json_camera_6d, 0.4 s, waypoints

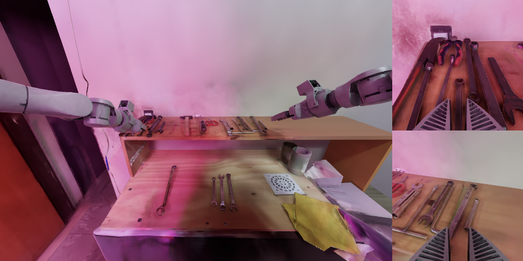R 386 -58 687, -21 17 96, 97 -11 23, 27. L -292 -6 779, 3 15 99, 100 0 -3, 21. Base. Camera 611, -1 -91 -41
{"right": {"position": [0.386, -0.058, 0.687], "rotation": [-0.144, -0.980, 0.140, 0.968, -0.109, 0.227], "gripper": 0.027}, "left": {"position": [-0.292, -0.006, 0.779], "rotation": [0.005, -0.989, 0.150, 0.999, -0.001, -0.035], "gripper": 0.021}, "base": [0.000, 0.000, 0.000]}

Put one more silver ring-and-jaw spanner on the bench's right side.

{"right": {"position": [0.386, -0.058, 0.687], "rotation": [-0.143, -0.980, 0.140, 0.968, -0.109, 0.227], "gripper": 0.027}, "left": {"position": [-0.291, -0.007, 0.780], "rotation": [0.004, -0.989, 0.149, 0.999, -0.001, -0.034], "gripper": 0.000}, "base": [0.000, 0.000, 0.000]}
